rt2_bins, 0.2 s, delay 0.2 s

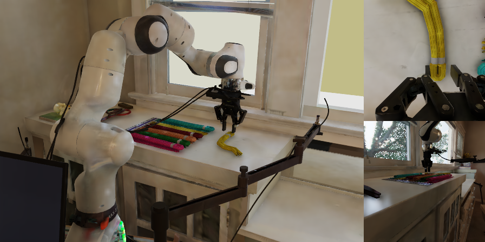R 561 -310 32, -2 1 -100, 35 94 0, 41. Camera -790 -459 513, 92 24 -32, 25 -97 1

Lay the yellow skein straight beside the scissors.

0 128 128 125 128 128 128 137
